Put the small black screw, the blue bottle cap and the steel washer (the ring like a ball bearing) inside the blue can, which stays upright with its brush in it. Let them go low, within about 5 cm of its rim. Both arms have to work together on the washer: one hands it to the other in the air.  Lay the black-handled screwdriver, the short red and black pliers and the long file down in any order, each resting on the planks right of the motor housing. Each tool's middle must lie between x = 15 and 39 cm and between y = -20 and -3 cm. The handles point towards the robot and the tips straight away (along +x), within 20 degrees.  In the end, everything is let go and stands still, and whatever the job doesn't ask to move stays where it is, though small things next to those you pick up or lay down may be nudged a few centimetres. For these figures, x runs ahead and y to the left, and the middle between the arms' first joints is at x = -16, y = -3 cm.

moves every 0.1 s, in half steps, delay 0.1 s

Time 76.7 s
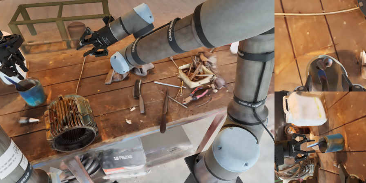C547 R438608408413550496550587502038 L370633400521598501505500400052

L498448501
L498460501
L498470501
L498480501
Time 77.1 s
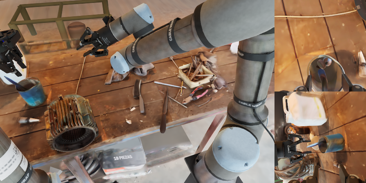C547 R438608408413550496550587502038 L370629400521598501505500400052

L498486499
L498490499
L498492499
L498494499
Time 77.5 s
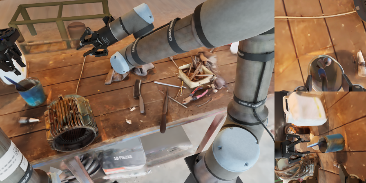C547 R438608408413550496550587502038 L370628400521598501505500400052

hold
hold
hold
hold
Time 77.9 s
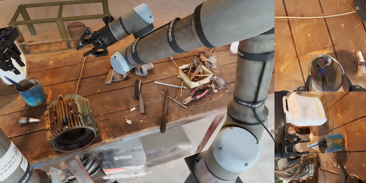C547 R438608409414550496550587502038 L370627400521598501505500400052

hold
R503504511502500499500
R510516536506502494500
R522534580513506485500
R540556629518510476500
R565578679523514465500
R597600719528514454500
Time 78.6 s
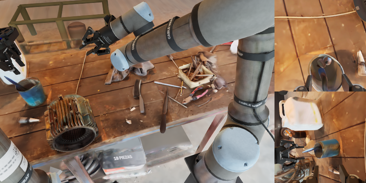C547 R442614422418557503558582505038 L370627400521598501505500400052

R585582680522512461500
R616596698523510453500
R651608713523506444500
R630588671518504453500
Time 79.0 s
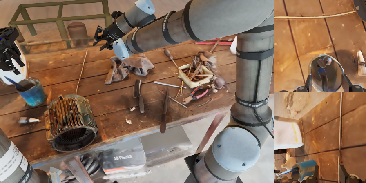C547 R455626446431571513573568510038 L370627400521598501505500400052

R671600688517502444500
R632574636511500457500
R678588652509496448500
R721600659506492439500
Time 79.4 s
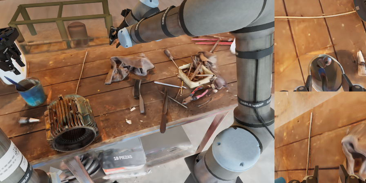C547 R471635463445582517584553513038 L370627400521598501505500400052

R689582628504492451500
R728588630500488444500
R671564590498490458500
R709570590494486452500
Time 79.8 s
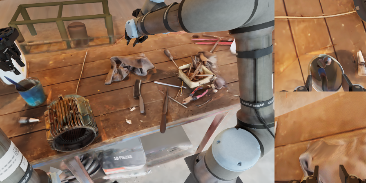C547 R498647481466593517593531517038 L370627400521598501505500400052

R738572585488482448500
R695556565489484459500
R714556559486482458500
R716550545483480459500
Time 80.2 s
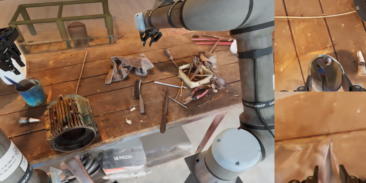C547 R520653489481598512596516522038 L370627400521598501505500400052

R715546536481480461500
R695540526481480465500
R652530517483484474500
R602518508488490484500
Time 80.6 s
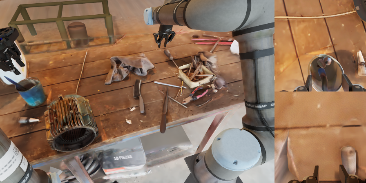C547 R546659493497600502595502530038 L370627400521598501505500400052

R560510503492494491500
R533506502495498494500
R516502501
R508502502
